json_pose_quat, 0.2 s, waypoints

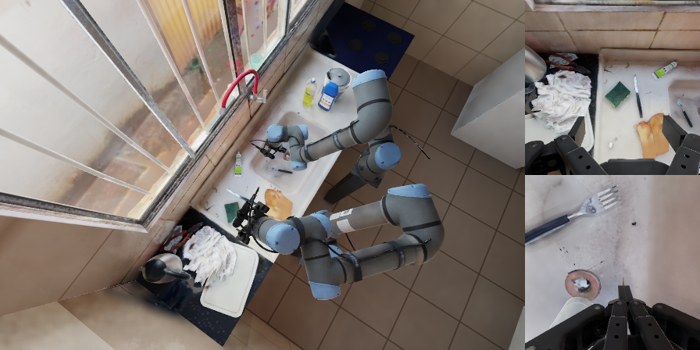R 503 -109 63, -1 -14 -99, 100 -3 -1, 1. L 377 347 526, 48 0 -88, 3 -100 2, 88. Camera 268 392 1474, 15 -22 -96, -84 -55 0
{"right": {"position": [0.503, -0.109, 0.063], "rotation": [0.045, 0.715, 0.695, -0.051], "gripper": 0.001}, "left": {"position": [0.377, 0.347, 0.526], "rotation": [0.005, 0.969, 0.015, 0.247], "gripper": 0.088}}

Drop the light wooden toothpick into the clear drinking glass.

{"right": {"position": [0.501, -0.109, 0.099], "rotation": [0.045, 0.715, 0.695, -0.050], "gripper": 0.000}}
